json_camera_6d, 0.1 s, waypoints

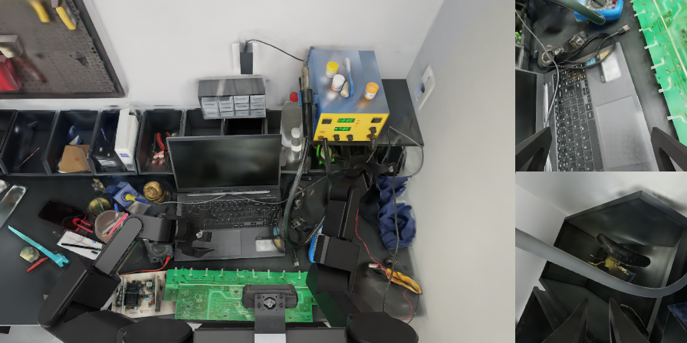R 372 -45 1220, 48 -47 74, 35 87 33, 17. L -128 179 1054, 73 19 65, -16 98 -11, 84. Camera 1180, 0 -49 -87
{"right": {"position": [0.372, -0.045, 1.220], "rotation": [0.805, -0.103, -0.584, 0.353, 0.874, 0.333], "gripper": 0.017}, "left": {"position": [-0.128, 0.179, 1.054], "rotation": [0.664, 0.020, -0.747, -0.156, 0.981, -0.112], "gripper": 0.084}}

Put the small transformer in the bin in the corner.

{"right": {"position": [0.372, -0.039, 1.200], "rotation": [0.737, -0.239, -0.632, 0.506, 0.816, 0.281], "gripper": 0.016}, "left": {"position": [-0.129, 0.179, 1.054], "rotation": [0.658, 0.025, -0.752, -0.159, 0.982, -0.107], "gripper": 0.085}}
